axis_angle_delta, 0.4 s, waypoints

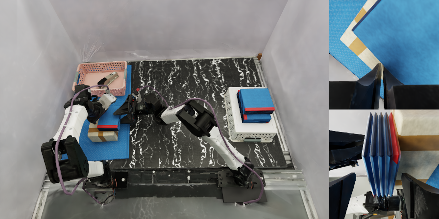R 284 259 105, -1 100 -4, -1 -4 -100, 76. L 276 365 110, 42 -3 -91, -64 -72 -27, 0. Camera -200 -12 960, 52 4 -85, 0 -100 -5

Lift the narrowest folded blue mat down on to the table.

right position: 0.0 0.0 0.0; gripper: 6.6
left position: 0.0 -1.3 0.5; rotation: -0.30 -0.89 0.33 1.1
